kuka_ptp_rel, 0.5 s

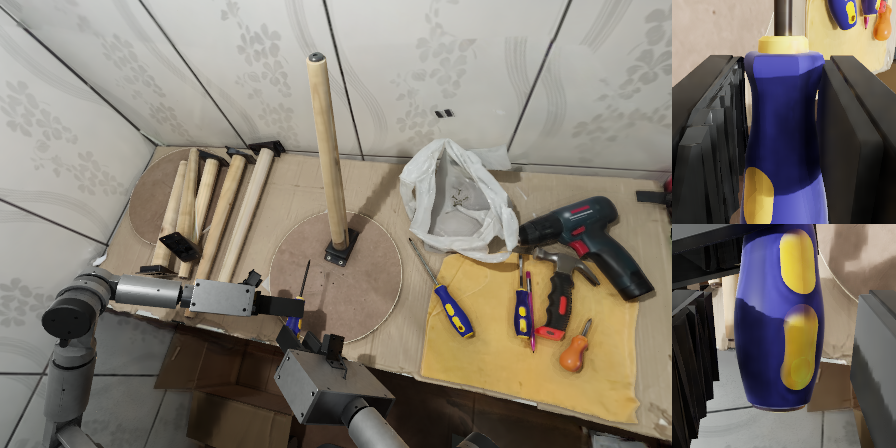R joints 143 -101 -84 -74 36 70 42, 493 63 132, 40 75 -52, 1 -57 -82, 40. L joints 29 97 -101 -68 -48 87 -38, 541 85 126, 13 -81 -57, 0 -57 82, 21. Camera 492 -126 681, 35 28 -90, 21 -95 -21

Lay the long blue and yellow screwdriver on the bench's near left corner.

R: PTP_REL {A1 -2.38, A2 11.06, A3 -1.69, A4 -14.62, A5 -1.71, A6 13.16, A7 4.62}
R: GRIP(39.0)
L: PTP_REL {A1 0.15, A2 -11.45, A3 1.25, A4 -7.51, A5 -1.94, A6 16.81, A7 -2.88}
L: GRIP(0.0)
